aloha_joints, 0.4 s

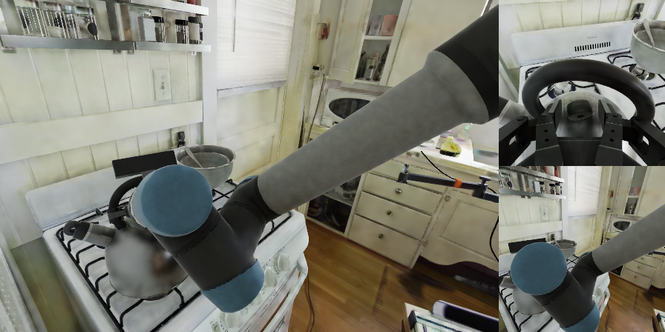R joints -176 -58 102 -183 -122 24, 732 61 214, 69 -47 -55, -57 -82 0, 44. Camera 386 372 519, 32 -84 -43, -92 -38 5
[-3.066, -1.010, 1.773, -3.202, -2.121, 0.418, 0.52]

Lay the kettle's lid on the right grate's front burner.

[-3.066, -1.009, 1.775, -3.204, -2.120, 0.418, 0.05]
